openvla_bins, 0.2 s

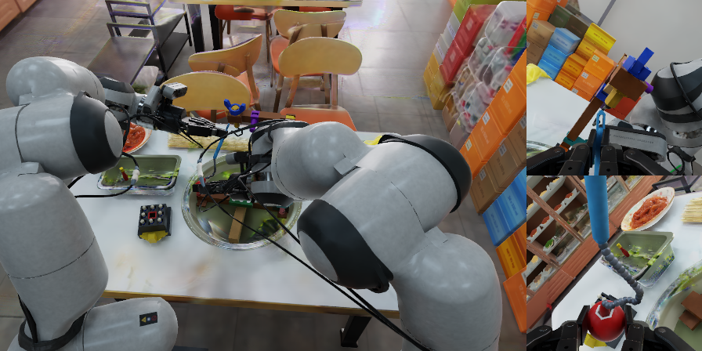R -180 34 992, -88 3 48, 48 -8 88, 40. L -111 -114 939, 96 28 0, -9 32 -94, 10. Camera 952, 0 -63 -78

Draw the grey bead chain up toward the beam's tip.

128 128 128 128 128 128 3 128 128 128 127 128 128 0
